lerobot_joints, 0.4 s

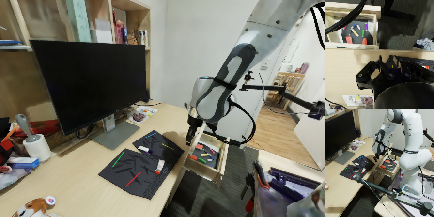R joints -28 23 8 -144 -10 169 -19, 444 -149 67, 5 0 -100, -15 99 -1, 47. Camera 277 390 526, 49 -75 -45, -82 -57 6
{"j1.pos": -28.3, "j2.pos": 22.5, "j3.pos": 7.7, "j4.pos": -143.7, "j5.pos": -9.7, "j6.pos": 169.2, "j7.pos": -19.3, "grip.pos": 54}

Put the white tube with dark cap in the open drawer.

{"j1.pos": -14.2, "j2.pos": 28.9, "j3.pos": 7.9, "j4.pos": -127.3, "j5.pos": -9.3, "j6.pos": 156.9, "j7.pos": -5.9, "grip.pos": 54}
